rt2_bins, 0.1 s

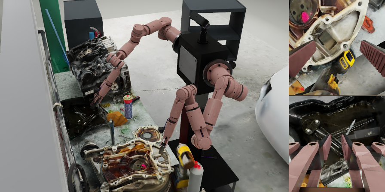R 636 -120 113, 59 -7 -81, -17 -98 -4, 22. L 389 451 165, 26 1 -96, -62 -77 -18, 81. Camera 860 1474 1263, -28 -78 -56, -94 34 0

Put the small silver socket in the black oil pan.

0 110 140 135 113 141 158 186 128 128 128 128 128 128 0
